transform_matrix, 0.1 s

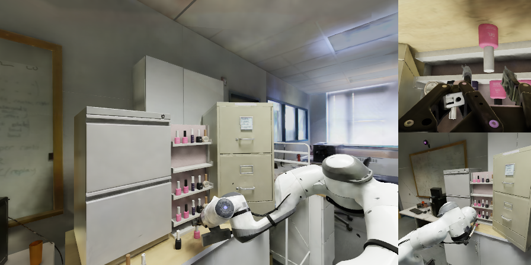R 705 -93 90, 76 -27 -58, 33 94 -1, 47. Camera 35 452 573, 77 -63 1, -63 -77 -1
matrix: -0.554 0.330 0.764 0.705 0.185 0.944 -0.274 -0.093 -0.812 -0.010 -0.584 0.090; gripper: 0.047

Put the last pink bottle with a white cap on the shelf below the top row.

matrix: -0.528 0.339 0.778 0.714 0.187 0.941 -0.283 -0.087 -0.828 -0.004 -0.560 0.098; gripper: 0.046
